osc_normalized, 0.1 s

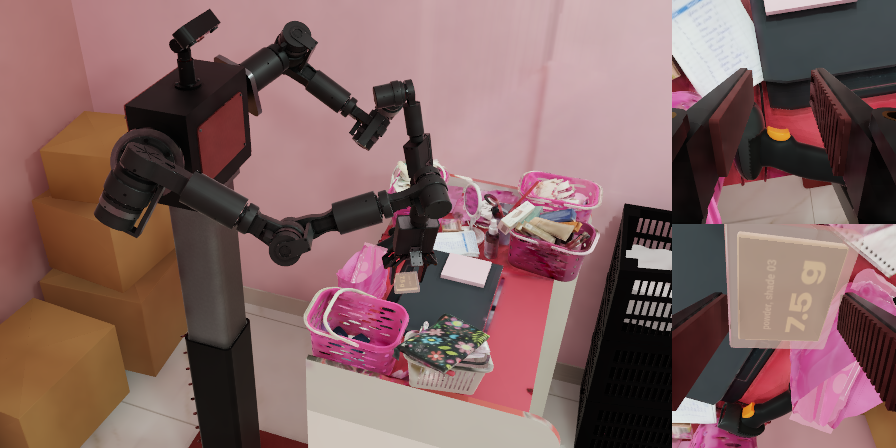R 536 -58 169, -14 21 -97, -88 -48 2, 65. L 510 249 179, 21 -4 -98, -16 -99 1, 35. Camera 869 -1471 1321, -29 77 -56, 94 35 0

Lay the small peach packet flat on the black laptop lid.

[0.033, 0.047, -0.138, -0.004, -0.011, -0.097, -0.39, 0.000, 0.000, 0.000, 0.000, 0.000, 0.000, 0.15]
